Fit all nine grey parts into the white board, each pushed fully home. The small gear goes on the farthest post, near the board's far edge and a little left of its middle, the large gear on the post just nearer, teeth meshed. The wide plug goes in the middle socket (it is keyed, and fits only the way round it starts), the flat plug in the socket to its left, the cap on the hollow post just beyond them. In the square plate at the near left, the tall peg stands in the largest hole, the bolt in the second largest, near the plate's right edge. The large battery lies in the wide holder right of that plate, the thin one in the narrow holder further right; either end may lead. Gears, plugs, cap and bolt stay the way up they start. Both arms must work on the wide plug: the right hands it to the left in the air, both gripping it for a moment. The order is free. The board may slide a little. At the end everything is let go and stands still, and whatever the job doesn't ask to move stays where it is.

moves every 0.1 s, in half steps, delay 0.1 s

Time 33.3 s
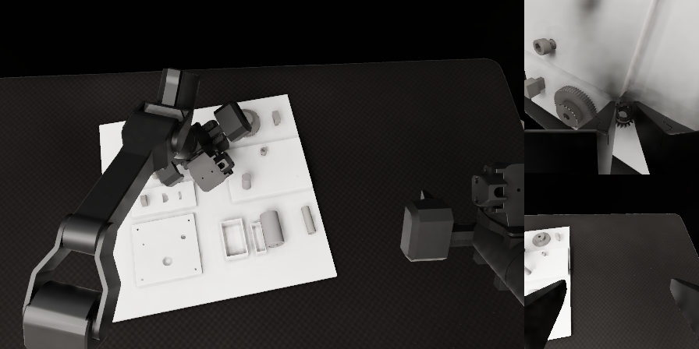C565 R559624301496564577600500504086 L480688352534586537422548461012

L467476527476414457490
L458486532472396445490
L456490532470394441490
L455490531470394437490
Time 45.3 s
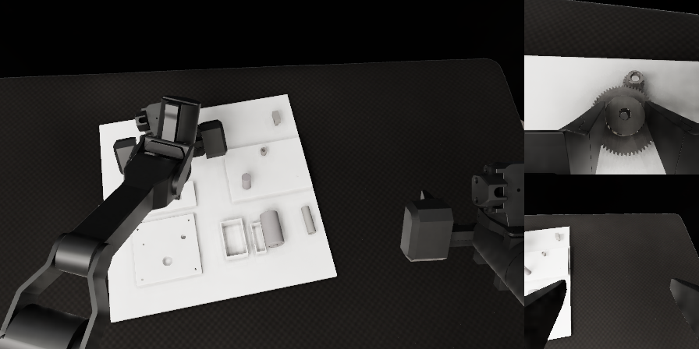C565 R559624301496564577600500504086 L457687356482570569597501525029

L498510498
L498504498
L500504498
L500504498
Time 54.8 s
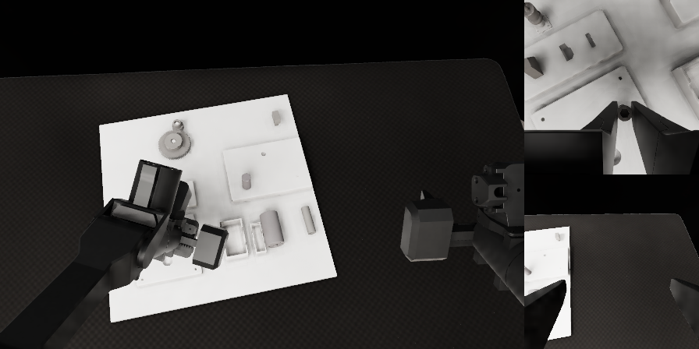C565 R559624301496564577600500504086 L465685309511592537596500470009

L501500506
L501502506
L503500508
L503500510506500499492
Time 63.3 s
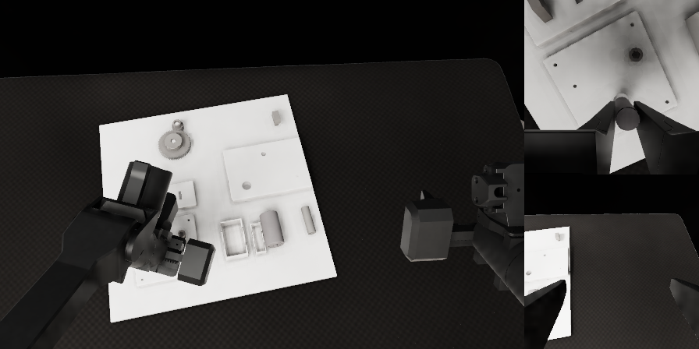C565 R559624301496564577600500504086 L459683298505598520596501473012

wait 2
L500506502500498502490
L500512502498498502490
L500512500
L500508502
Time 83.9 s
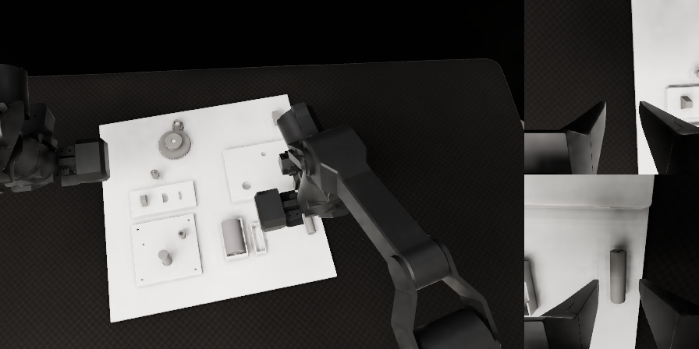C565 R521687316499600504598500522033 L420666325496597526599500514028

R500518500
R500512500
R500504500500498500473
R500502498500500500472
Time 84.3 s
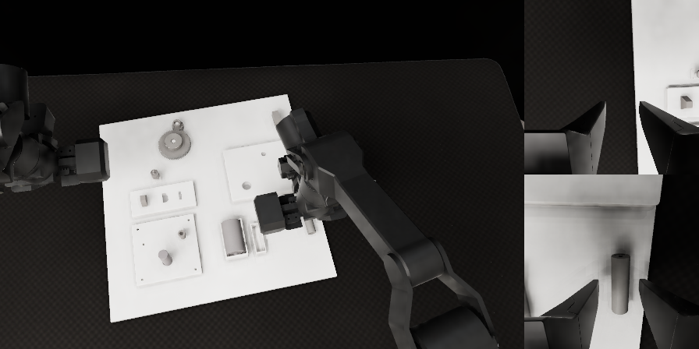C565 R521690316499600504598500522026 L420666325496597526599500514028

R500502498498500500487
R502500500500500500494
R500500500500500500494
R500502498500500500494
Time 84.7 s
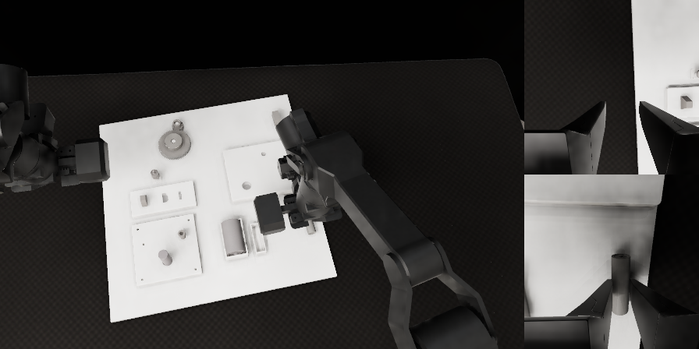C565 R521691316499600504597500523011 L420666325496597526599500514028

hold
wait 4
R492480497
R485462492496500500490
R444464482494502499490
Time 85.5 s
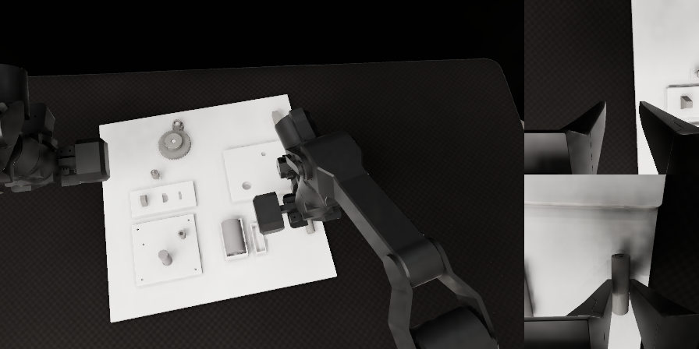C565 R520689316499600504597500523011 L420666325496597526599500514028

R411478467490504499490
R403496464490504499490
R419502469490502499490
R448504482
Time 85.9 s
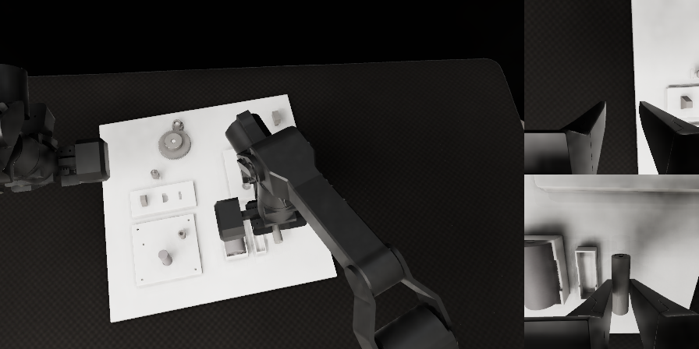C565 R504685309501600497598500521011 L420666325496597526599500514028

R467508489
R486506495
R496500500
hold
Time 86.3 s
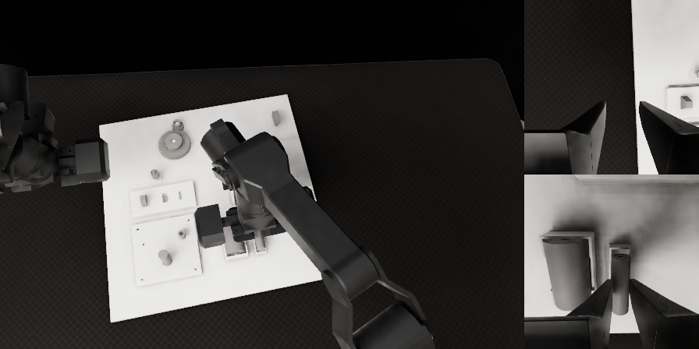C565 R498686307501600495598500521011 L420666325496597526599500514028

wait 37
R500506500498504500490
R500510500496504500490
R500508502
R500506502
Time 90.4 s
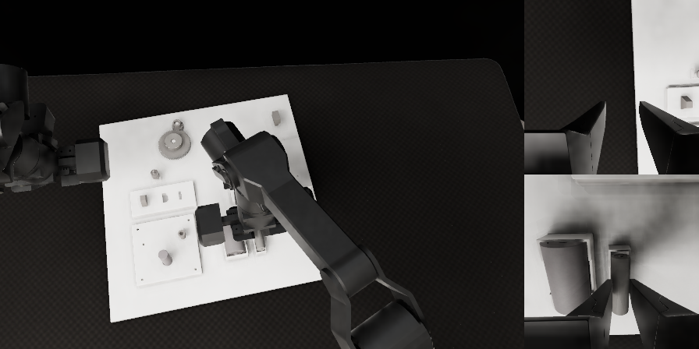C565 R499687307502600494598500519011 L420666325496597526599500514028

R500502504
R497502506
R498504504508500501490
R500508502514500501490
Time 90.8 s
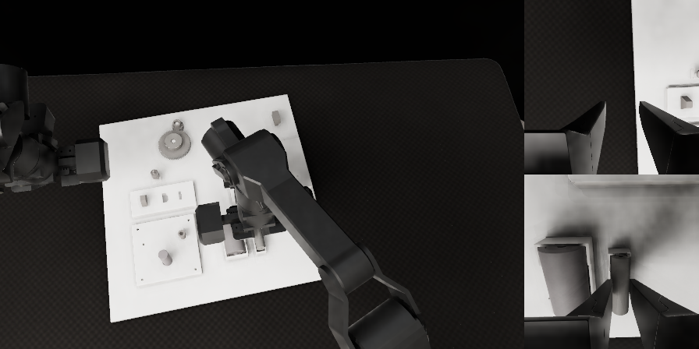C565 R499688308501600494598500518011 L420666325496597526599500514028

R500512500514500501490
R500510500510500501490
R500506500
hold
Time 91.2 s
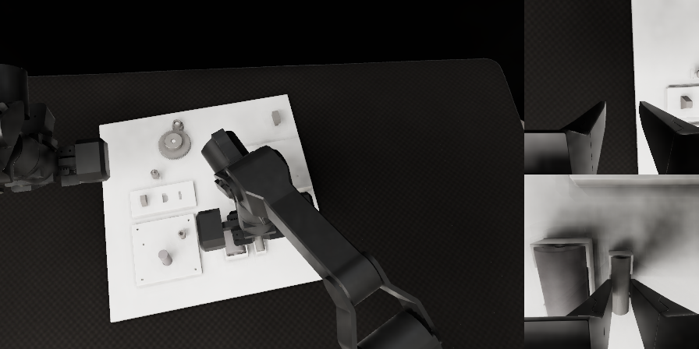C565 R498690308500600502598499519011 L420666325496597526599500514028

hold
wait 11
R500500500500500500514
R500500502500500500510
R500500500500500500509
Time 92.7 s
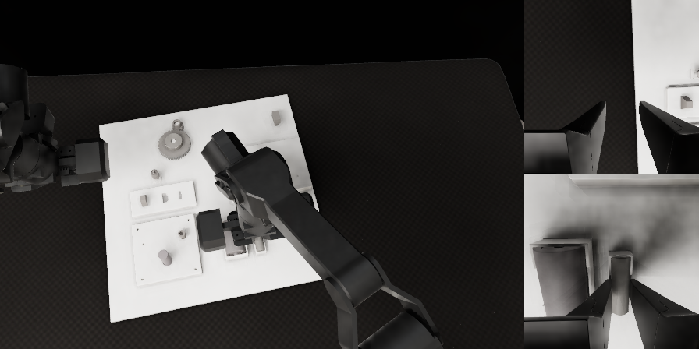C565 R499690308500600502598499519018 L420666325496597526599500514028

R498500500500500502495
hold
hold
hold
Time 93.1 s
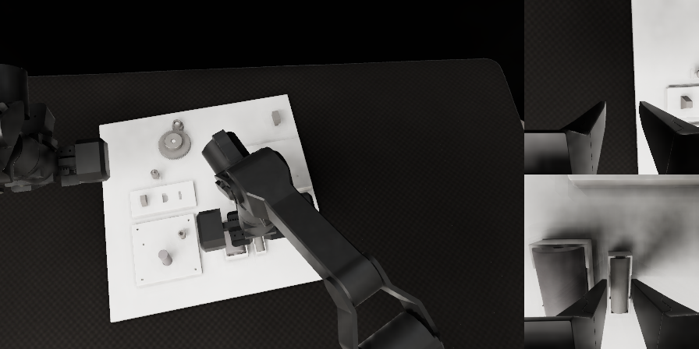C565 R499690308500600502598499519019 L420667325496597526599500514028

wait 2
R500500500
R500480502
R502462502
R506454537518500504500
R513458566534498505500
R517474592545498509510
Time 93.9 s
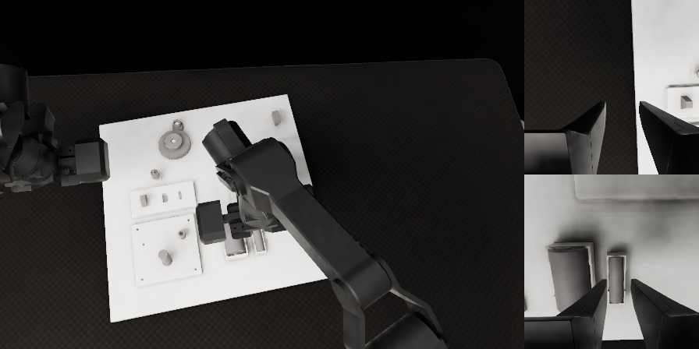C565 R499683312498600509598500519019 L420667325496597526599500514028

R520486601547498509510
R518496600547496509500
R518494600549496509500
R518494600549498511500
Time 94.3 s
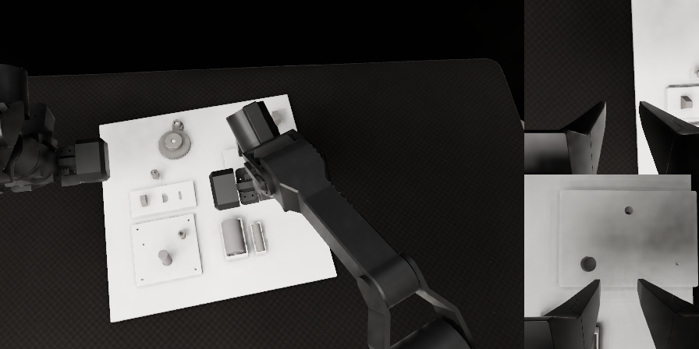C565 R502681332491591540598500521030 L420667325496597526599500514028

R518494600547498511500
R518494598547498509500
R518496596547498509500
R518498582541498508500
